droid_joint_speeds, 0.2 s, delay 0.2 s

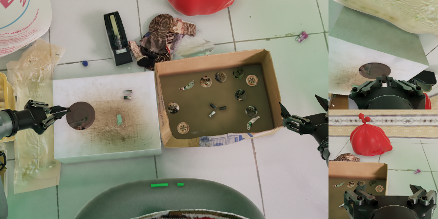R joints -84 80 54 106 -2 -28 -39, 419 -329 225, 78 22 -59, 24 -97 -4, 97. L joints 66 -71 -53 -78 -157 2 -77, 399 292 146, 37 -62 -69, 85 52 -1, 8. Camera 114 15 1253, 26 1 -97, 2 -100 0

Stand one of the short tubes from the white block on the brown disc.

[0.00, 0.00, 0.00, 0.00, 0.00, 0.00, 0.00, 0.00, -0.03, -0.02, 0.03, 0.09, 0.02, 0.06, 0.06, 1.00]
